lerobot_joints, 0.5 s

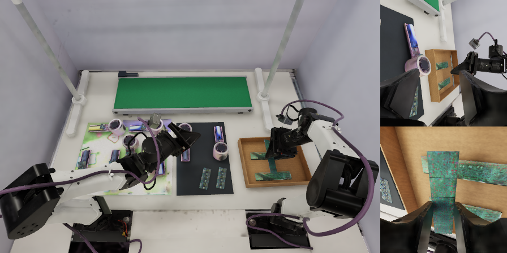R joints -17 86 55 -54 -22 -13, 238 -314 69, 18 33 -93, 1 -94 -33, 27. L joints -53 73 28 33 -15 -69, 254 -1 171, 78 -59 -20, -10 -44 89, 57. Camera -113 9 851, 52 0 -86, 2 -100 2
{"right_j1.pos": -16.6, "right_j2.pos": 85.8, "right_j3.pos": 55.1, "right_j4.pos": -53.6, "right_j5.pos": -22.2, "right_j6.pos": -13.5, "right_grip.pos": 32, "left_j1.pos": -53.2, "left_j2.pos": 73.3, "left_j3.pos": 28.1, "left_j4.pos": 33.2, "left_j5.pos": -14.9, "left_j6.pos": -68.5, "left_grip.pos": 66}

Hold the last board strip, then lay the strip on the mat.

{"right_j1.pos": -11.7, "right_j2.pos": 82.2, "right_j3.pos": 51.2, "right_j4.pos": -43.8, "right_j5.pos": -49.7, "right_j6.pos": 5.8, "right_grip.pos": 0, "left_j1.pos": -58.4, "left_j2.pos": 86.5, "left_j3.pos": 20.0, "left_j4.pos": 64.6, "left_j5.pos": -18.6, "left_j6.pos": -89.3, "left_grip.pos": 66}
